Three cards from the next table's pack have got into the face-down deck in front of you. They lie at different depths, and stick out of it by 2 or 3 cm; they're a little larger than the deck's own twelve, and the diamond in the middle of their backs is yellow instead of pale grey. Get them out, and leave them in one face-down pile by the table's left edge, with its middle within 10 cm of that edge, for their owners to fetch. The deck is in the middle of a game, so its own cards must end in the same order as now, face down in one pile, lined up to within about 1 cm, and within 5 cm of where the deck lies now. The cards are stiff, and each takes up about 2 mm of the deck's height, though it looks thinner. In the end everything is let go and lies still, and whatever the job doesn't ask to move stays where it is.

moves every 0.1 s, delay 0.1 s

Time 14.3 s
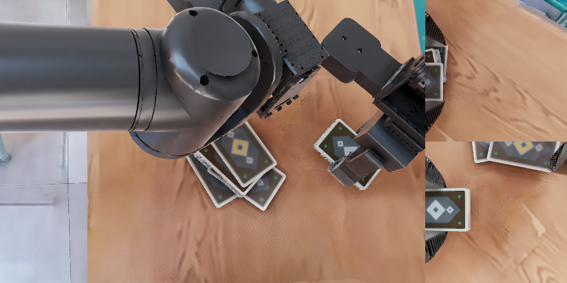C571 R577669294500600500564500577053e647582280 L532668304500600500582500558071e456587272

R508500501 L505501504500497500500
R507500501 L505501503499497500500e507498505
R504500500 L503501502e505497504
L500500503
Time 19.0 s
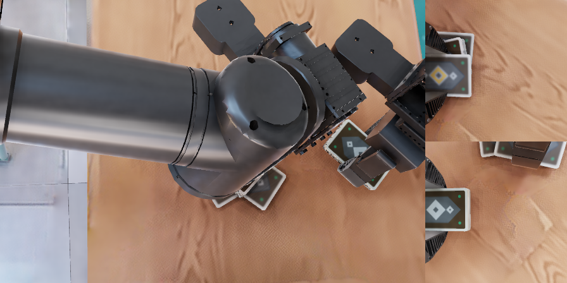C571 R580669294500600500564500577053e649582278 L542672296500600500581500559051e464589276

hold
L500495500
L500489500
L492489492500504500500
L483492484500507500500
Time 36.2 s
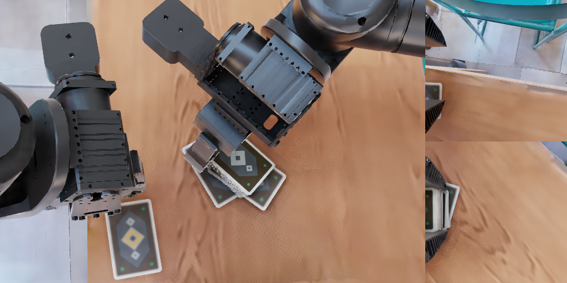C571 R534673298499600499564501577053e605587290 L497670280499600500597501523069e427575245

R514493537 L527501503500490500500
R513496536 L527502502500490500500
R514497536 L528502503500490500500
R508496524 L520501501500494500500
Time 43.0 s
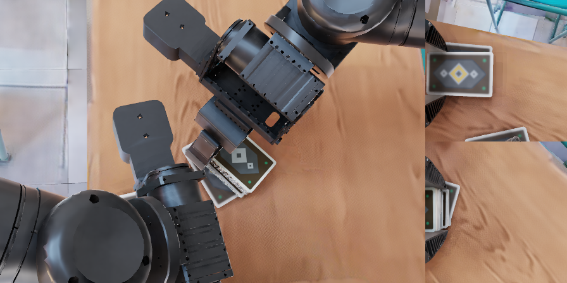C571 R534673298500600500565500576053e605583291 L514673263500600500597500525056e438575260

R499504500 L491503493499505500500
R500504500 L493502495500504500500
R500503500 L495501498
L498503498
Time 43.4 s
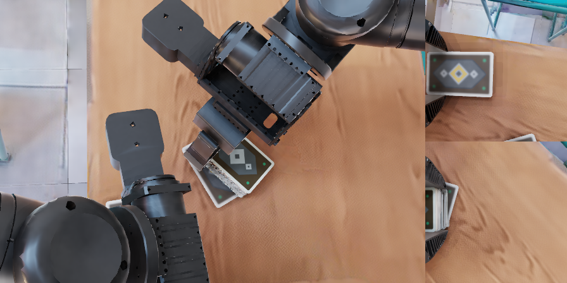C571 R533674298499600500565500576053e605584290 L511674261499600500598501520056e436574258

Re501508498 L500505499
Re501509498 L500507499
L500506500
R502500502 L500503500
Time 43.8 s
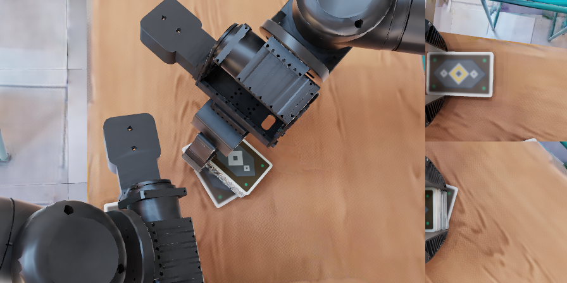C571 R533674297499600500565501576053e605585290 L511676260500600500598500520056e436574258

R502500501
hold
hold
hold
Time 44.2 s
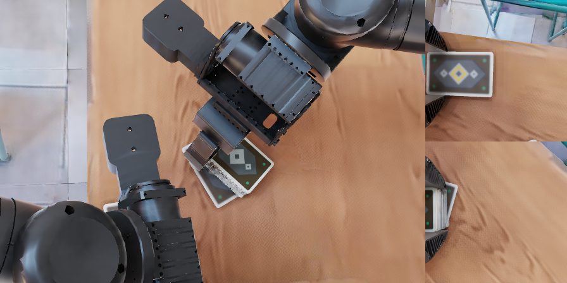C571 R533674298499600500565500576053e605585290 L511677260500600500598500520056e436575258

hold
hold
R500500500500500500514 L500500500500501500514
R500500500500500500513 L500500500500501500514
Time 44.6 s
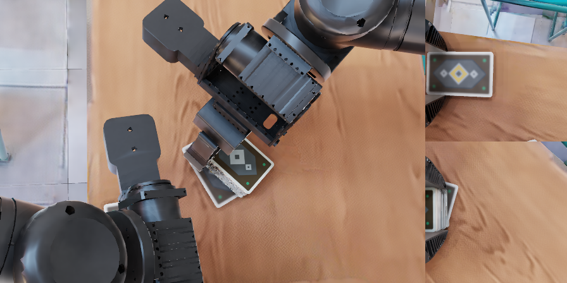C571 R533674298499600500565500576055e605586290 L511677260500600500598500520058e436575259

R500500500500500500510 L500500500500500500511
L500500501500500500505
hold
hold
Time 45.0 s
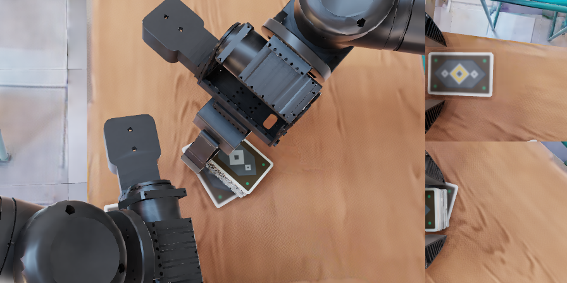C571 R533674298499600500565500576065e605586290 L511677260500600500598500520069e436575258

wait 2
R500494500 L500494500
R500488500 L500489500
R504489496 L501488500
R509493493 L501490500
R509497492 L500492499
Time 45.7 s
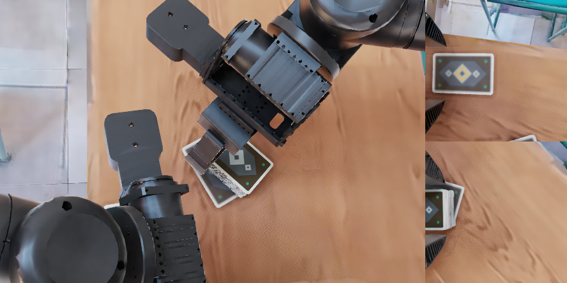C571 R535671297500600500565500576065e607584290 L511673260500600500598500520069e435573258

R507498493 L500493499
R506498494 L500494499
R506499494 L500495500
R505499494499501500500e508505498 L500495500
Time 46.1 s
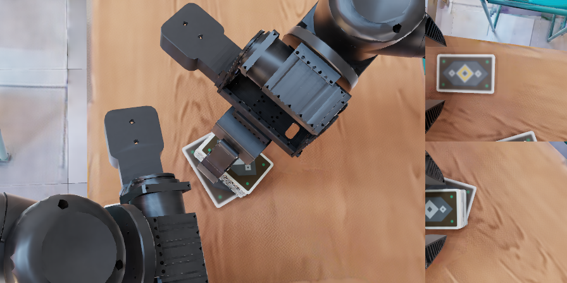C571 R538670294499600501565500576065e612584290 L511671260500600500598500520069e435572257

R505499494 L500495499
R504499494 L500495499
R502499496 L500497499
R500500498
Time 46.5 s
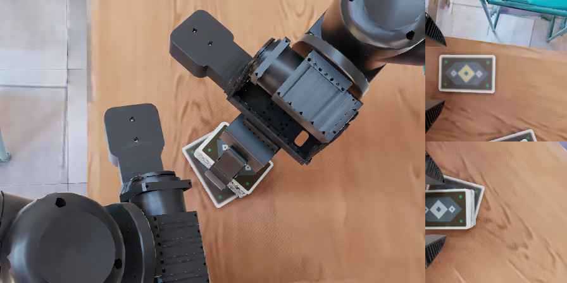C571 R540670292500600500565500576065e614586290 L511670261500600500598500520069e434571257

hold
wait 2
R499505499
R499509499
R499511500
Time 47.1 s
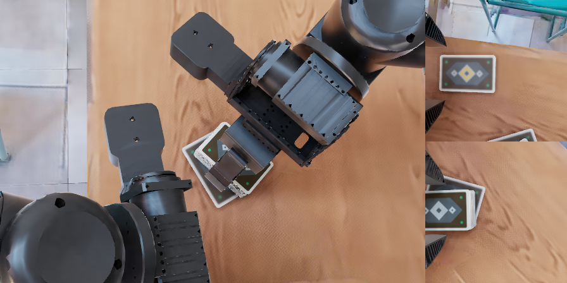C571 R540672292499600500566501575065e614587289 L511669260500600500598500520069e434571257

R499507499
R500506499
R499506499
R499508498
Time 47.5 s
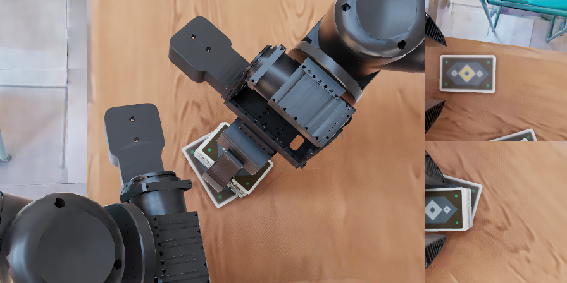C571 R540674292499600500566501575065e614588289 L511669260500600500598500520069e434571257

R499508498
R500507499
R500504499
R500502499
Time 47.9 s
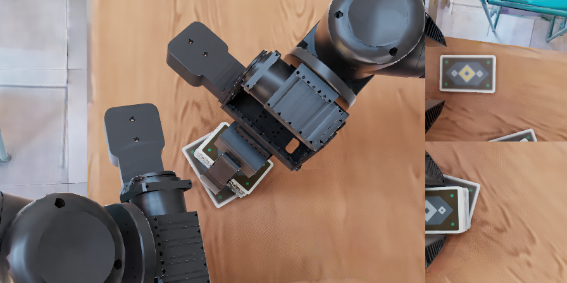C571 R540676292499600500566501575065e613589289 L511669260500600500598500520069e434571257

hold
hold
hold
R500501498
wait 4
R500500500500500500482
R500500500500500500482
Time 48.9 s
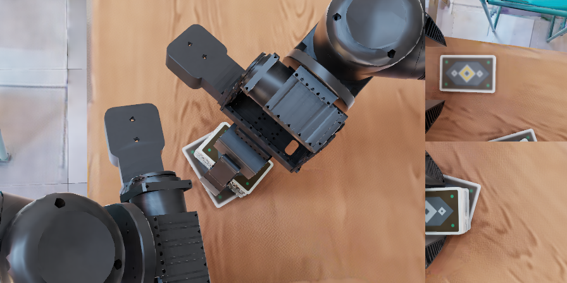C571 R540677292499600500566501575061e613589289 L511669260500600500598500520069e434571257

R500500500500500500486
R500500500500501500494
R500500500500501500494
R500500500500500500494
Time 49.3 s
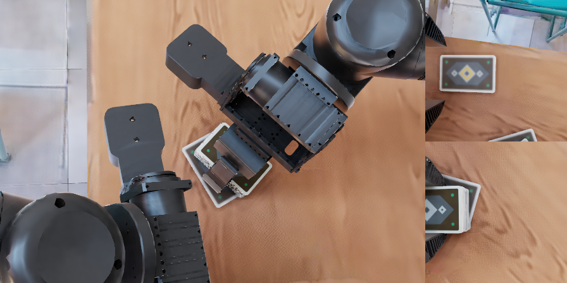C571 R539677292499600500566501575053e613589289 L511669260500600500598500520069e434571257

R500497500500500500504
R500493500
R513491502
R526492505
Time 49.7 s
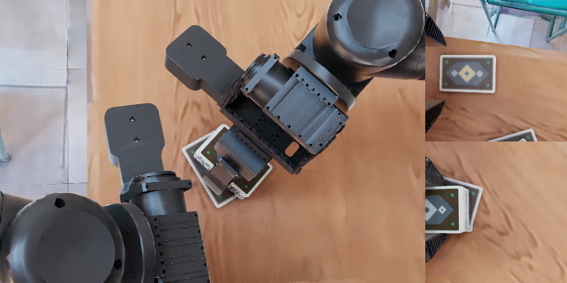C571 R541675291499600499565501576053e616589288 L511669260500600500598500520069e435571257

R533494506 L507501508500497500500
R534496506 L513503517500495500500
R533497506 L514504521501494500500
R531497505 L517505524501492500500
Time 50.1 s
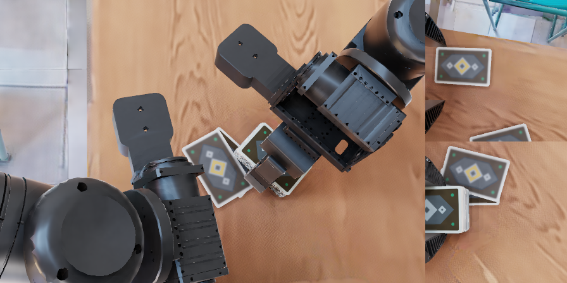C571 R555674292500600499566501575053e628587287 L515670265499600500597501525069e439573262

R529497505 L520505528500491500500
R530498505 L522505531501491500500
R521498504 L516504523501494499500
R516498503 L516504521500494499500
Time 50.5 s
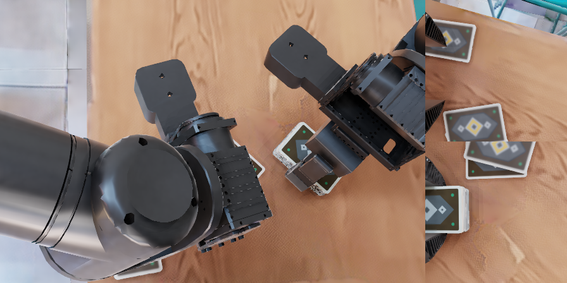C571 R567674293500600499566501575053e637586284 L523672275500600500593500536069e447576268

R514498503 L518505525500492500500
R515499504 L519504526501492500500e516519509
R512499502 L514504520501494500500e512520504
R508499501 L510504513500496500500
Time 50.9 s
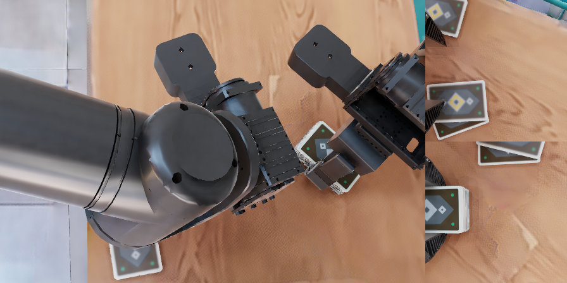C571 R572674294500600500566501575053e642585282 L529673283500600500589501545069e452580272

R503499501 L508503511500496500500
R501498502 L507502511500496500500
R500499502 L507502510500497500500
R500499502e501504498 L505502509e504509500
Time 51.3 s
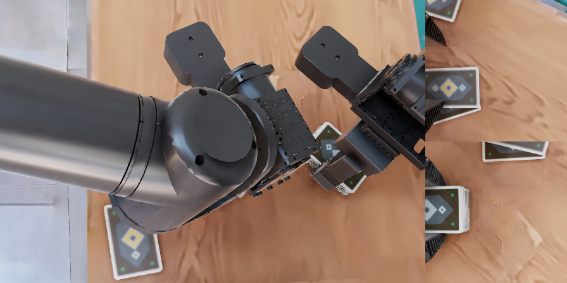C571 R573674293500600499566501575053e643585281 L532674286500600499587501549069e455583273

R500499502 L504502507501498500500e503510499
L505502506500497500500
L505502507
L505501507500498500500
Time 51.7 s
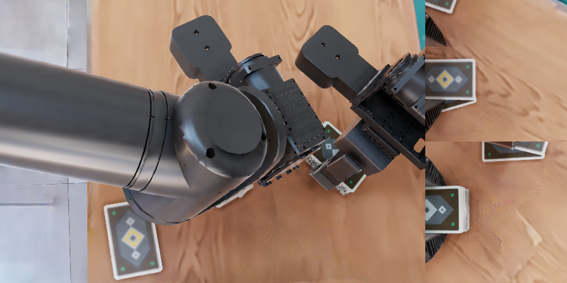C571 R573674294499600500566501575053e643586281 L534674289499600500586501551069e457586273

L502501504
L501501502
hold
hold
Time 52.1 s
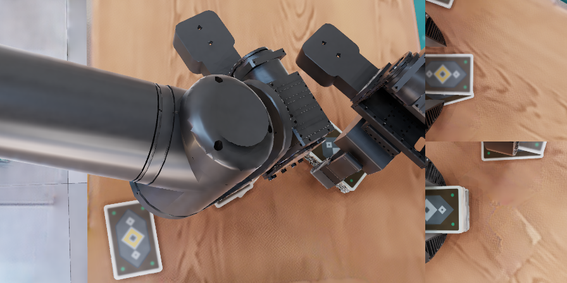C571 R573673294499600500566501575053e643586281 L535674290499600500585501552069e458586274

hold
L500504501
L500506501
L500508501
L500508500
L500505500
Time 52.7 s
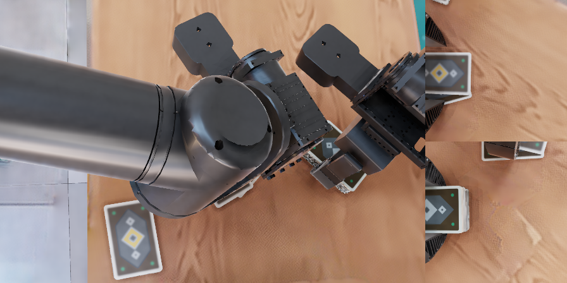C571 R573673294499600500566501575053e643586281 L535677290499600499585501553069e459587274

L500502500
Le499505498
Le499505498
hold
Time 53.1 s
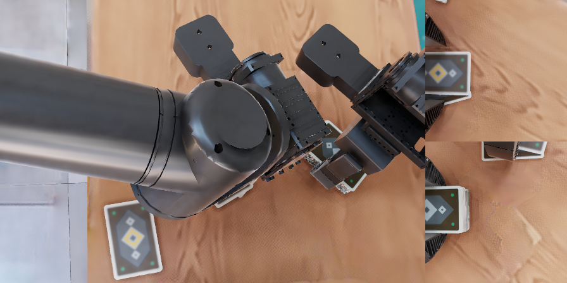C571 R573673294499600500566501575053e643586281 L536677290499600499585501552069e459588274

hold
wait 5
L500501500500500500492
L500501500500500500492
L500500500500500500482
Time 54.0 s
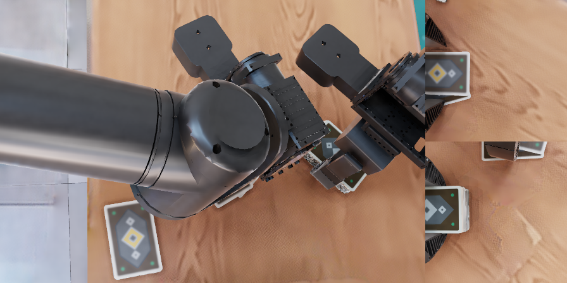C571 R573673294499600500566501575053e643586281 L535678290499600500585501552066e459589273

L500500500500500500486
L500500500500500500490
L500501499500500500494
L500501499500500500494
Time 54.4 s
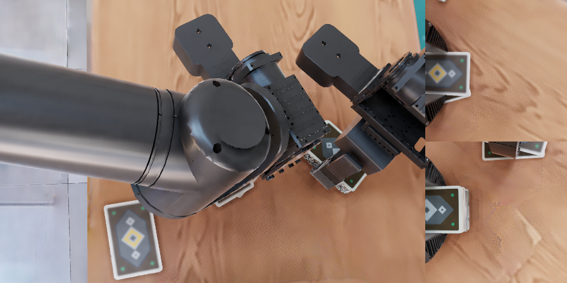C571 R573673294499600500566501575053e643586281 L536677291500600500585500552056e459588273

L500501499500500500494
L500498499500500500504
L500495499
L500491499
L501487501
L502490502
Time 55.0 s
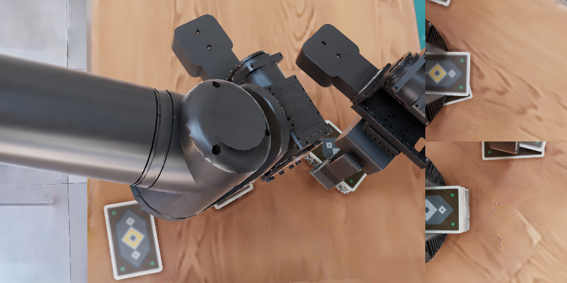C571 R573673294499600500566501575053e643586281 L535675290499600499585501552056e458588273

L501494502
L501497501
L501497502
L502498501
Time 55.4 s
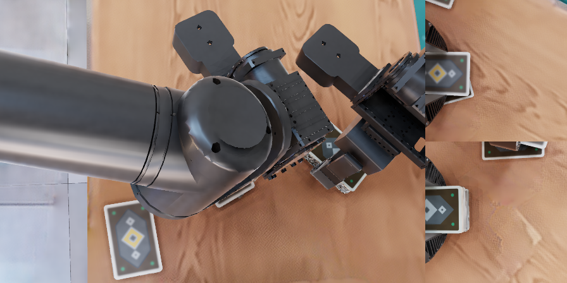C571 R573673294499600500566501575053e643586281 L535674290499600500585501553056e458587273

L502498502
L501498501
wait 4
L491500491500504500500
L481499482500507500500
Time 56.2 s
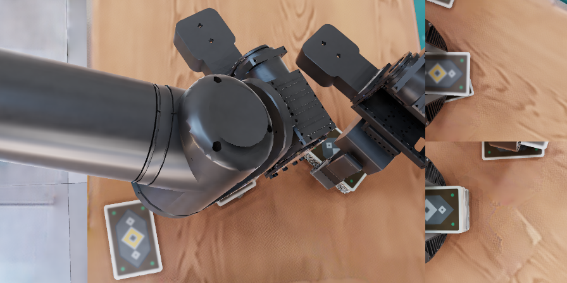C571 R573673294499600500566501575053e642586281 L534673289500600500586500550056e455586272

R492500499 L474500476500509500500
R483500498 L474500475500510500500
R478501497 L475500475500510500500
R473501497 L475500475500510500500
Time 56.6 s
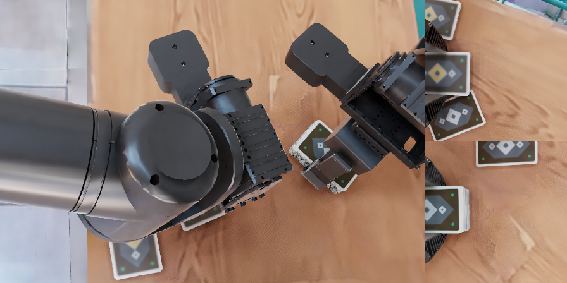C571 R568673294499600500566501575053e638587283 L524673280500600500593500538056e445583266

R467501497 L473500475500510500500
R465501497 L474500475499510500500
R466501498 L479502479499508500500
R468500497 L484503485500506500500
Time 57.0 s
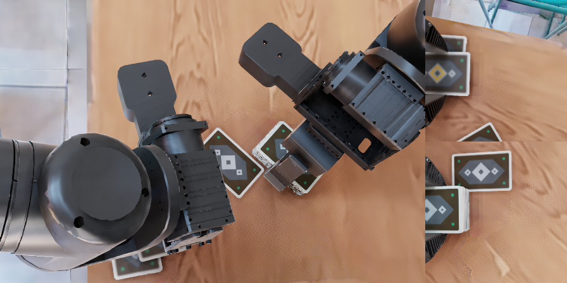C571 R554674293499600499566501575053e628588286 L513673271500600500597500525056e436579257

R473500498 L487503488500505500500
R479501499 L491502490500504500500
R483501500 L495504495
R486501499 L499505498
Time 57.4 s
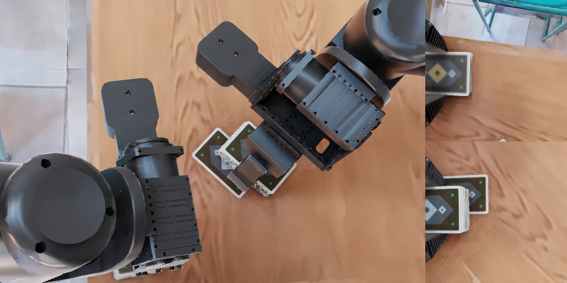C571 R545674292499600499566501575053e619589288 L510674268500600500598500519056e433578253

R488502499 L499505500e502497505
R490502499 L499505499e503497505
R491501499 L498504501
R492502499 L499504501
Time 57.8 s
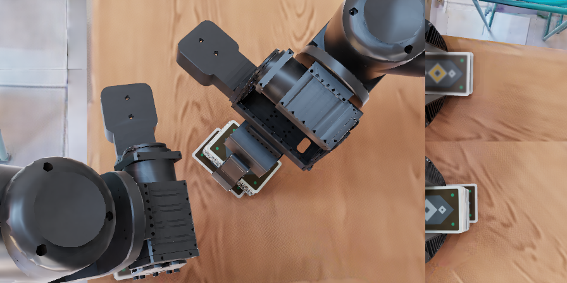C571 R542675292499600500566501575053e616589288 L509675267500600500598500519056e433577254

R494502499 L499503501
R497504499 L499503500
R498506499 L500502500
R499505499
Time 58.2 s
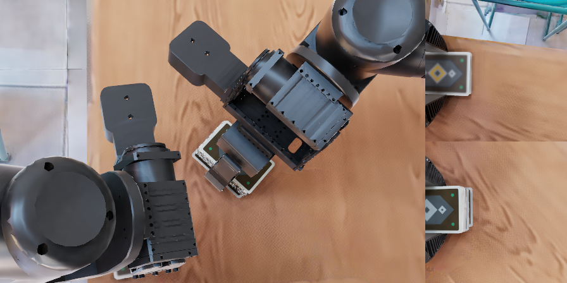C571 R540676292499600500566501575053e614590288 L509676268500600500598500519056e433577254

R499502499
hold
hold
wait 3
R500500500500500500514 L500500500500500500514
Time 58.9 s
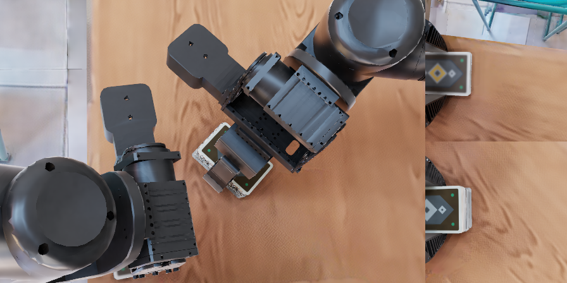C571 R540676292499600500566501575053e613590288 L509676268500600500598500519056e433577254

R500500500500500500513 L500500500500500500514
R500500500500500500510 L500500500500500500511
L500500500500500500505
hold
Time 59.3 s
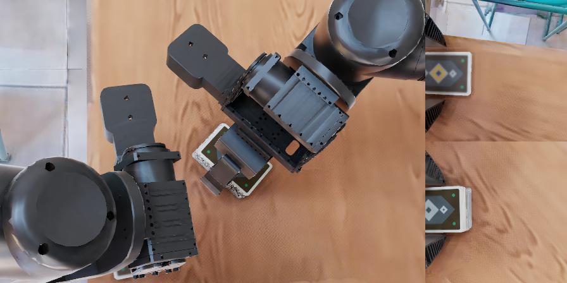C571 R540676292499600500566501575064e613590288 L509676268500600500598500519069e433577254

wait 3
R500491500 L500495500
R500482500 L500489500
R512475505501500500530 L497473507500500500525
R524474510501500500530 L494460515500500500525
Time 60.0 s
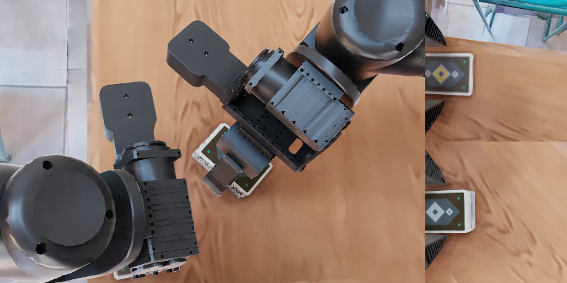C571 R541671292500600500566501576070e616587289 L509672267499600498598501519074e432575253

R530477513500500500523 L494463519502500500519
R528481511500500500510 L496473515502500500508
R524485509 L497481510
R519487507 L498484509
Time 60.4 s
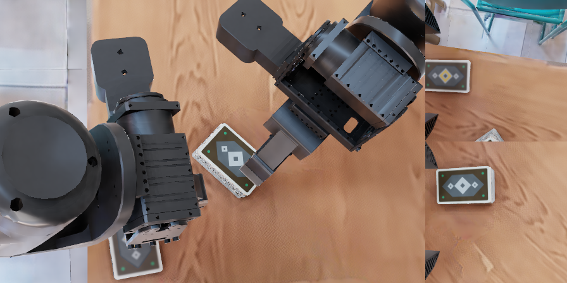C571 R552664295500600500566500575095e625582289 L507661273499600499598501519095e430570251

R512491505e511487500 L497490507
R510493504e509487500 L498495504
R511494504 L499498501
R511494504
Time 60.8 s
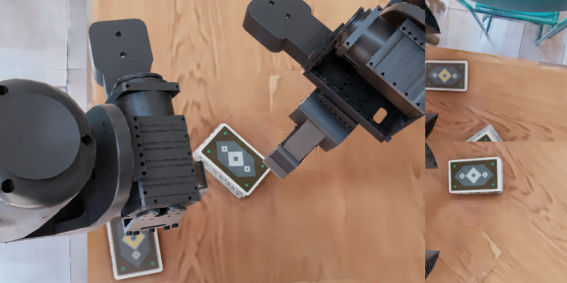C571 R557661297500600500566500575095e629578289 L507658275499600500598501519094e430568250

R509495503
R507495502 Le501493502
R507495502 Le501492502
R507495502
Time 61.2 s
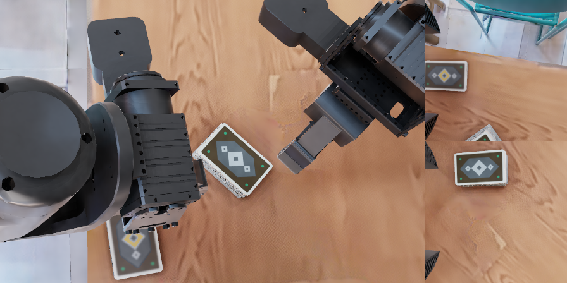C571 R560659298500600500566500575095e632577288 L506658275499600500598501520094e430567251

R506495502
R503496501
R501497501
hold
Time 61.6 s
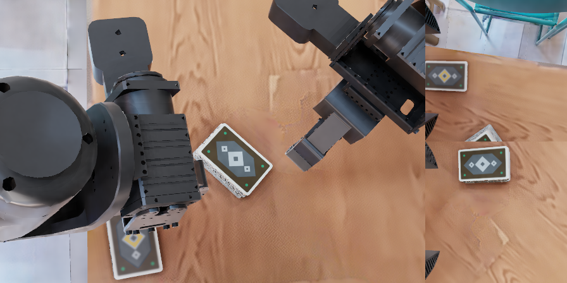C571 R562658298500600500566500575095e633576288 L506657275499600500598501519094e430566251

hold
hold
hold
hold
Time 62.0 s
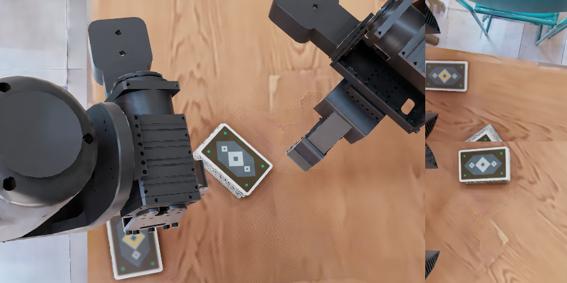C571 R562658298500600500566500575095e633576288 L506657275499600500598501519094e430566251

hold
hold
hold
hold
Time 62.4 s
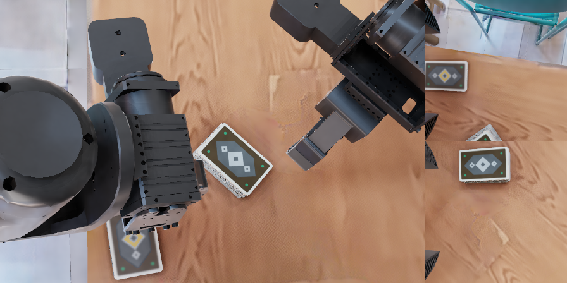C571 R562658298500600500566500575095e634576288 L506657275499600500598501519094e430566251

hold
hold
hold
hold
